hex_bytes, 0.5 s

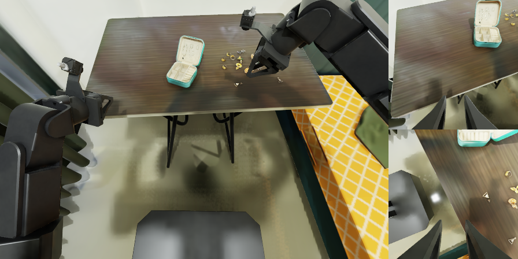R 156 315 367, -38 91 17, 38 -1 92, 30. L -236 360 303, 22 57 79, 96 0 -27, 24. Base. Camera 486, 0 86 50, 100 0 0

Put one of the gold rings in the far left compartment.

800800800800800800B2F800800800800800800C1E92B847800
